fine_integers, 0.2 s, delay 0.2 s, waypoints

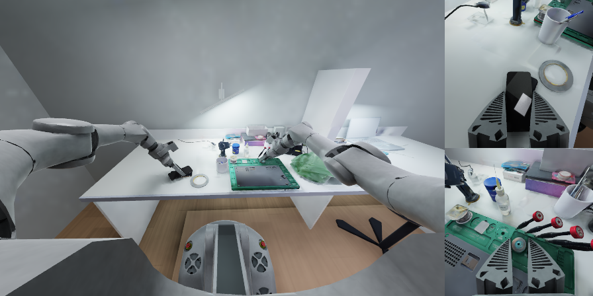R 516 -286 41, 52 24 -82, 41 -91 0, 44. L 410 296 31, 23 -38 -90, -81 -58 5, 71. Base. Camera -236 28 577, 87 -1 -50, -2 -100 0
51633,-28646,4052,-28181,-6115,-8844,4374,41033,29644,3145,25342,-12809,5616,7099,0,0,0

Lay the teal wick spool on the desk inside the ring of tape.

51836,-28450,3652,-28082,-6169,-8886,4317,40988,29676,3074,25320,-12748,5707,6078,-16,-21,12
